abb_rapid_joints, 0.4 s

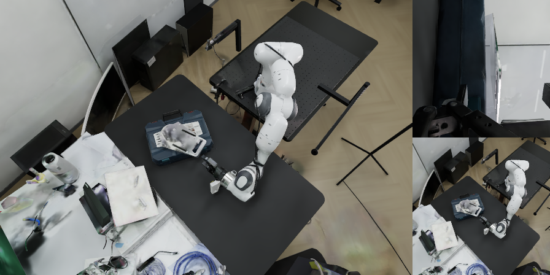R joints 41 83 -24 -62 -45 87 -132, 622 22 112, 2 -100 -5, 0 -5 100, 83. Camera 1028 431 1520, -33 -31 -89, -68 73 0
MoveAbsJ [41.4,82.6,-23.9,-62.2,-45.4,86.5,-132.1], vmax, fine, tool0;
g_MoveTo 83.4;

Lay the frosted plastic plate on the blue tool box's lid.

MoveAbsJ [41.6,84.1,-23.9,-59.9,-45.6,84.7,-133.4], vmax, fine, tool0;
g_MoveTo 84.2;
